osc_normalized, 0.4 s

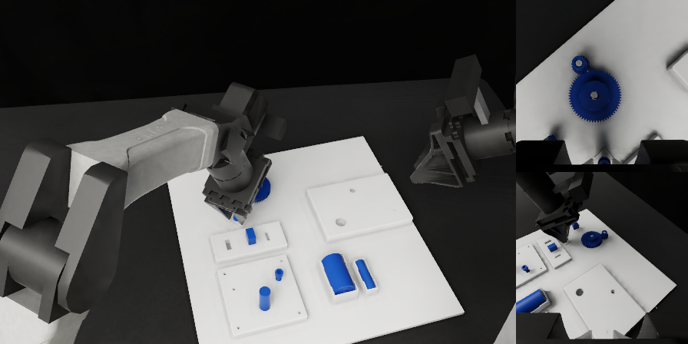R 360 -300 132, 41 71 -57, 87 -50 0, 24. L 393 -22 26, 34 -22 -92, -56 -83 -1, 21. Camera -126 4 706, 67 -8 -74, -13 -99 0

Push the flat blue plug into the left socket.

[0.000, 0.000, 0.000, 0.000, 0.000, 0.000, 0.36, 0.002, -0.003, 0.025, -0.003, -0.003, 0.000, 0.39]
